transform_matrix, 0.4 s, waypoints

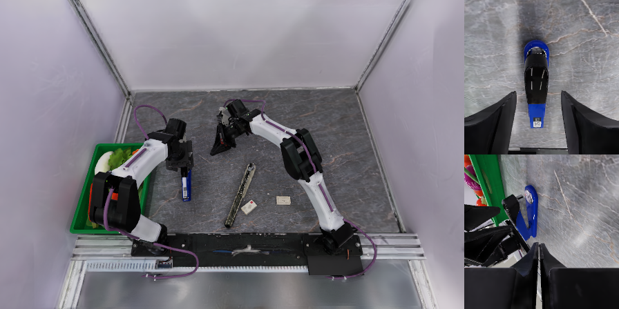R 357 123 72, -14 80 -59, 11 -58 -81, 0. L 287 235 80, 32 0 -95, 11 -99 3, 48. Camera -162 16 963, 49 3 -87, 0 -100 -3
right matrix: 0.984 0.107 -0.144 0.357 0.179 -0.579 0.795 0.123 0.002 -0.808 -0.589 0.072; gripper: 0.000
left matrix: 0.943 0.107 0.316 0.287 0.113 -0.994 0.001 0.235 0.315 0.035 -0.949 0.080; gripper: 0.048

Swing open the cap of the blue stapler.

right matrix: 0.985 0.103 -0.141 0.358 0.174 -0.582 0.794 0.121 -0.001 -0.807 -0.591 0.072
left matrix: 0.968 0.092 0.232 0.280 0.092 -0.996 0.012 0.234 0.232 0.010 -0.973 0.031; gripper: 0.049
